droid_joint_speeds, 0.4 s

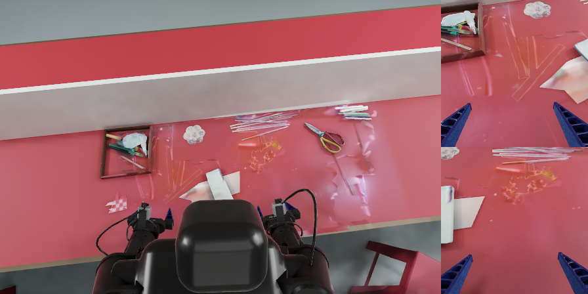R joints 48 -22 13 -141 -8 30 -88, 234 -228 114, 79 12 -61, 16 -99 2, 103. L joints 50 18 -11 -141 11 29 92, 239 230 118, 80 -10 -60, -13 -99 -1, 103. Camera 45 -28 1230, 37 -1 -93, -4 -100 -1

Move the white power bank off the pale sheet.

[-0.51, 0.28, 0.16, -0.04, 0.20, 0.84, -0.04, 0.00, 0.00, 0.00, 0.00, 0.00, 0.00, 0.00, 0.00, 0.00]
